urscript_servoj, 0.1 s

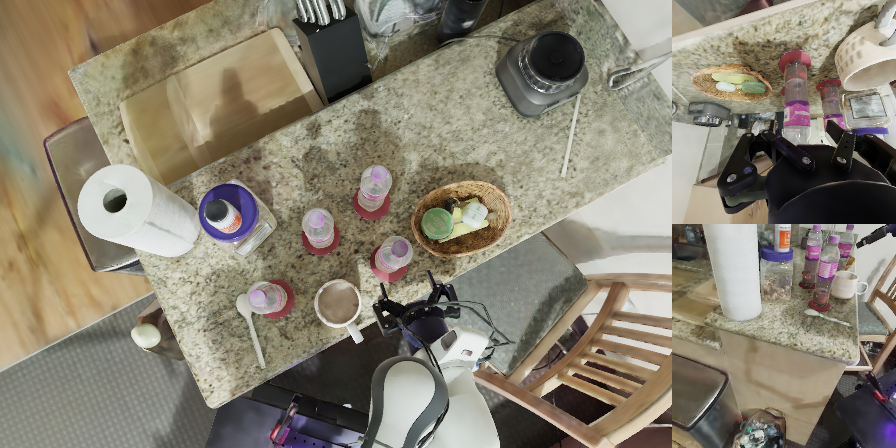R joints -22 -17 11 -142 77 144 -101, 566 -33 174, 69 39 -61, -50 87 -1, 86. Camera 487 80 1079, 16 5 -99, 28 -96 0
servoj([-0.3839, -0.3019, 0.1876, -2.4697, 1.3390, 2.5197, -1.7669])
rq_move(1)

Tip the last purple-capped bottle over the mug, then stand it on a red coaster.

servoj([-0.3933, -0.3079, 0.1864, -2.4700, 1.3170, 2.4999, -1.7426])
rq_move(0)
